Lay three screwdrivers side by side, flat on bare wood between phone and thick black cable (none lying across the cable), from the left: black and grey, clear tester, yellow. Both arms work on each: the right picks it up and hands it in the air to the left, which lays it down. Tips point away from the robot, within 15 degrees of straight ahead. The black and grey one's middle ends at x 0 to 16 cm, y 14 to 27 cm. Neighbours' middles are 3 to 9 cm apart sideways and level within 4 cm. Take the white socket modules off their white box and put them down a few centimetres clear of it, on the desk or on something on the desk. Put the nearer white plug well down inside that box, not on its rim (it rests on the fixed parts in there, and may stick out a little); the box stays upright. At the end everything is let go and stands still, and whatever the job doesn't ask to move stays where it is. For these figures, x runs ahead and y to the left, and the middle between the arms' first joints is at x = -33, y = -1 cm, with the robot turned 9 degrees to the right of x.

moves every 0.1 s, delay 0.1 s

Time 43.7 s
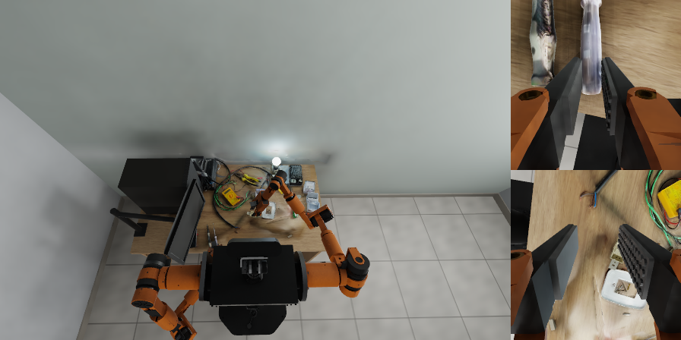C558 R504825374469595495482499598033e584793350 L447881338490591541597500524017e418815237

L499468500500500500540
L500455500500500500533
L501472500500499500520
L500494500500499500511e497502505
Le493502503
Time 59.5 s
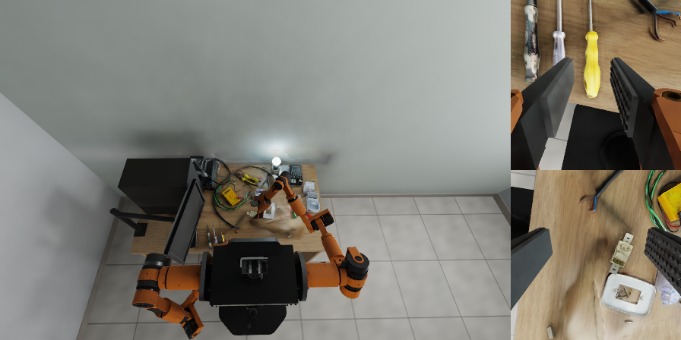C558 R504827378462592494483499598071e585796346 L459862340491591541597499524030e427817247

R514523560501506504500e503499501
R523533565501507502500e504498502
R532541563502506501500e505498502
R537545554502504500500e506499501
R537545541501503499500e505499501
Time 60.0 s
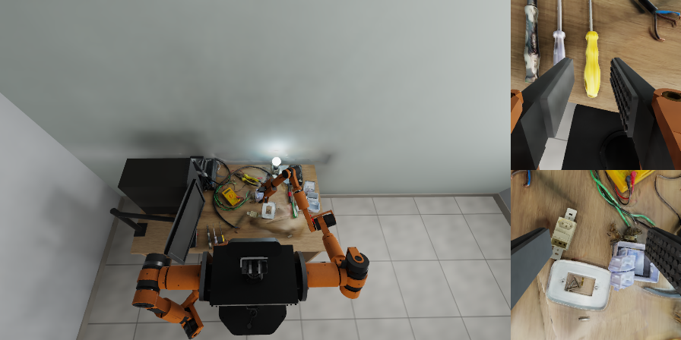C558 R517846411458591501491495599071e587796347 L459862340491591541597499524030e427817247

R530537526e504500500
R519523514e502500500
R507509504e501500500
hold
hold
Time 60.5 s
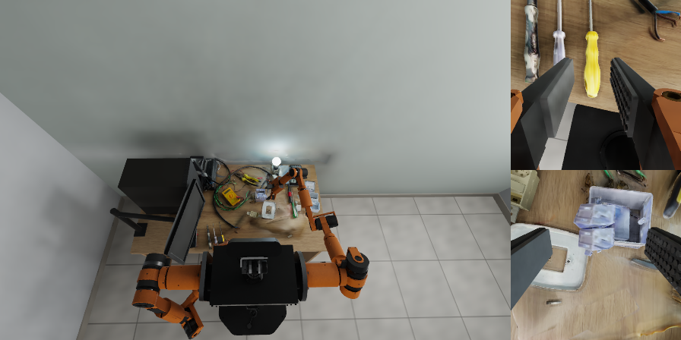C558 R527857419459591502493495600071e588796347 L459862340491591541597499524030e427817247

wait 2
R493515501e494500499
R480542500500498499500e483500497
R478546497500497499500e480500497
R488522497e490501497
R497504499
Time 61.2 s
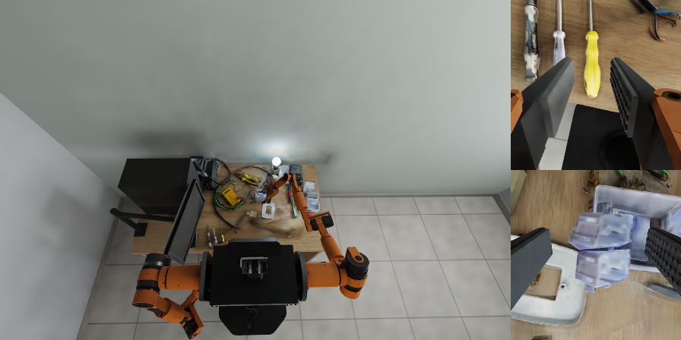C558 R519871418460591500490495599071e583796346 L459862340491591541597499524030e427817247

hold
hold
hold
R501499501500500500460
R502499502500500500460
R501500502500500500460
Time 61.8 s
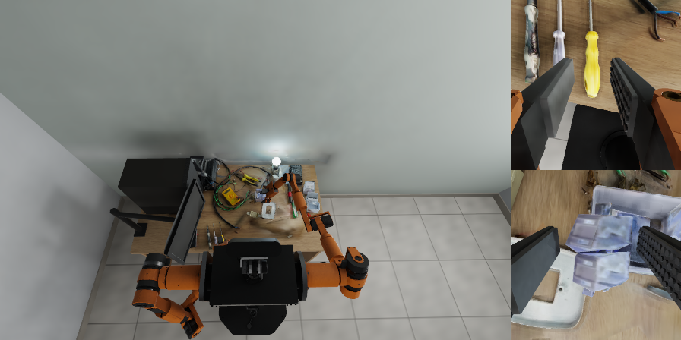C558 R520871418459591501490495599044e583795346 L459862340491591541597499524030e427817247

R501500502500500500472
R501499500500500500472
R500497500500500500472
R500476500
R500454500
